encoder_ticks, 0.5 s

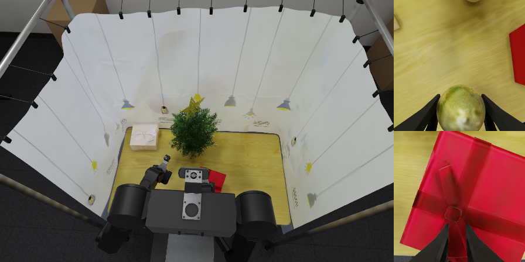R joints 16 0 40 -112 18 -33 80, 227 -43 149, 38 0 -92, 7 -100 3, 19. L joints -11 -23 -19 118 17 3 -74, 281 172 171, 39 -17 -91, -40 -92 0, 49. Camera -162 -22 1380, 51 3 -86, 6 -100 0
2226,2053,2499,775,2250,1674,2956,19,1923,1789,1831,3395,2238,2082,1201,49

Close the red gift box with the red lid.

2254,2198,2364,637,2087,1733,2909,7,1964,1903,1698,3367,2113,2137,1164,38
